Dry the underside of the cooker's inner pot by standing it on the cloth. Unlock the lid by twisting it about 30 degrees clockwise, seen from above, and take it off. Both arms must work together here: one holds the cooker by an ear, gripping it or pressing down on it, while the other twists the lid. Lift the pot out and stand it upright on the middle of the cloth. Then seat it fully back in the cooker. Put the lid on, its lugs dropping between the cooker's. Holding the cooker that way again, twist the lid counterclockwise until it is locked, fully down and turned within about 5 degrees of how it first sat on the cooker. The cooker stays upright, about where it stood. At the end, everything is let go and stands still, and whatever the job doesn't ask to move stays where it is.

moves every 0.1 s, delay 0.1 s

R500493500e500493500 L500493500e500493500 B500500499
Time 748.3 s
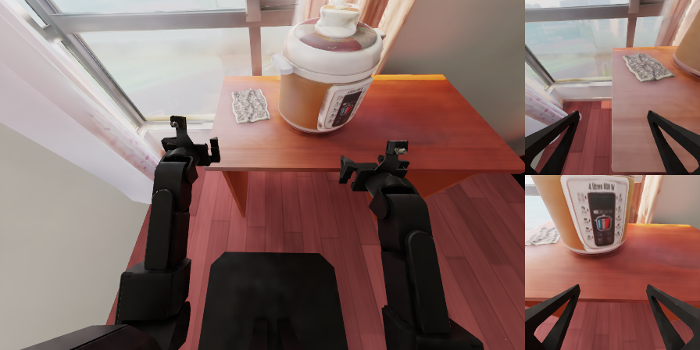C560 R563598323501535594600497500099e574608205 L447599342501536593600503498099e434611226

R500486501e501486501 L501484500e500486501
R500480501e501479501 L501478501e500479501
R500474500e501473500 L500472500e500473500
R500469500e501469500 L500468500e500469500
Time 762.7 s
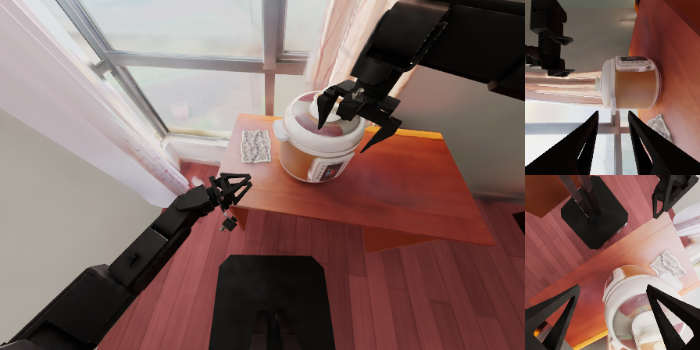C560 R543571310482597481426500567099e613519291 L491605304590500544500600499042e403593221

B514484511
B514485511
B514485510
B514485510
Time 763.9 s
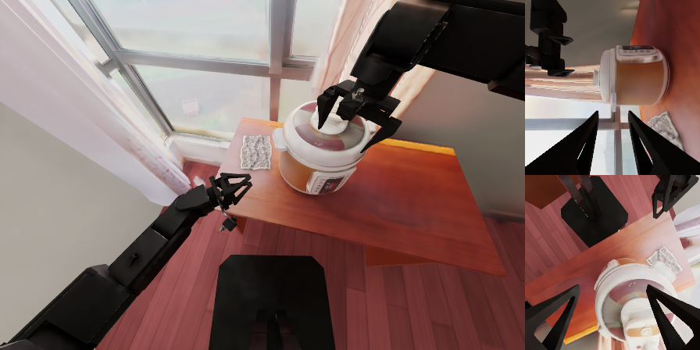C560 R540576313483597481425500567099e610524295 L488610307589500545500600499042e401598223

B514484511
B514484510
B514484510
B514484511
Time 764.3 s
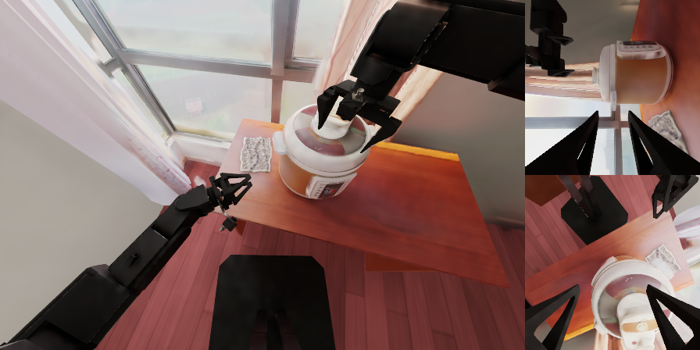C560 R542570313483597481425500566099e613518296 L490604307589500546500600499042e403592222

B514485511
B514485511
B514485511
B514485511
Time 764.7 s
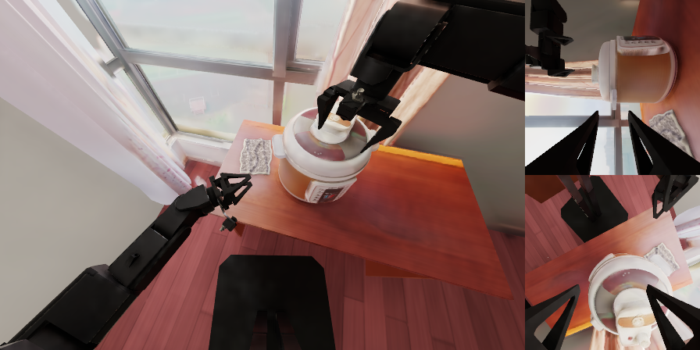C560 R543570315483597481425500566099e614517297 L491603308589500546500600499042e405592223

B514484511
B514484511
B514484511
B514484511
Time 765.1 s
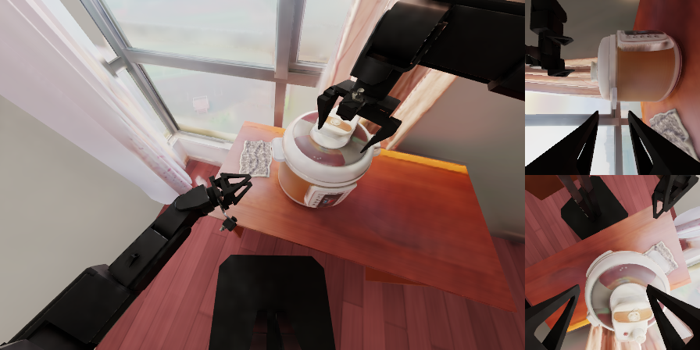C560 R540570316483597481425500566099e610518298 L488604310589500545500600499042e401592225

B515485511
B515485511
B514485511
B514484511
